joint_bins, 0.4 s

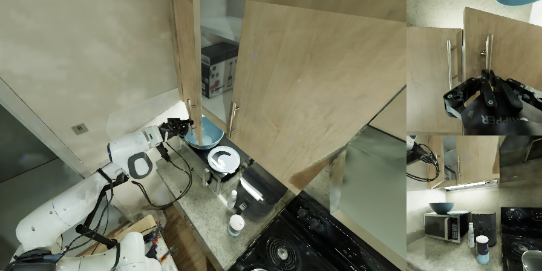R joints -22 -51 38 -132 3 171 26, 485 241 717, 99 1 -11, -2 100 -2, 13. Camera 201 -239 1208, 41 55 -72, 80 -60 0

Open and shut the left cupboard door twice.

124 106 136 132 129 102 143 0
